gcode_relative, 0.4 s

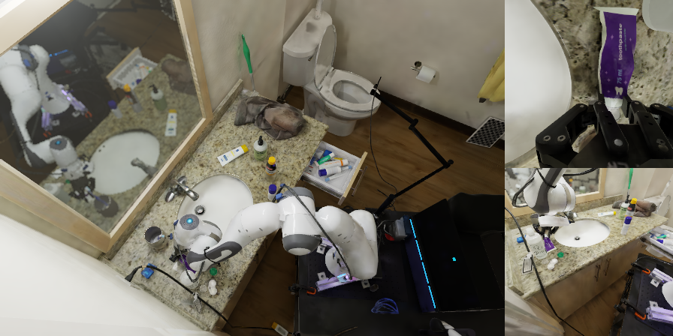R -29 735 23, -16 28 -95, -85 44 28, 27. Camera -328 379 1484, 46 3 -89, 6 -100 -1

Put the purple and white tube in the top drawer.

G91 G1 X3.1 Y-5.7 Z22.6 A0.1 B-0.1 C0.0 S0.0
